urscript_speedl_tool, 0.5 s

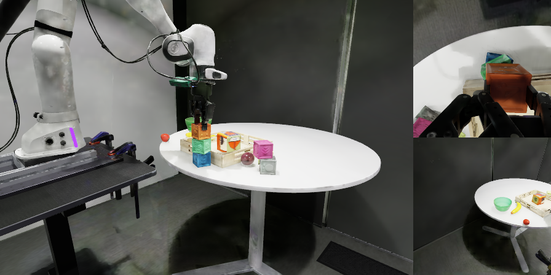R -22 203 919, -3 100 -3, -54 1 84, 48. Camera 355, 0 26 97, 100 0 0

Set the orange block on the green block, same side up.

speedl(in_tool([-0.001, 0.000, 0.000, 0.00, 0.00, 0.00]), a=5)
rq_move(47)
